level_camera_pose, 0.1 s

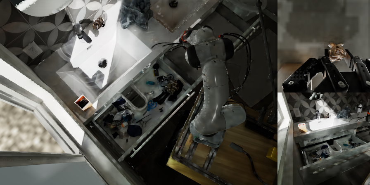R 413 1470 782, -7 100 5, -70 -9 71, 34. Camera 1240, 0 95 30, 100 0 0
R603867445493600505430491571034

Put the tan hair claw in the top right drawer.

R604869446493600507430490571000
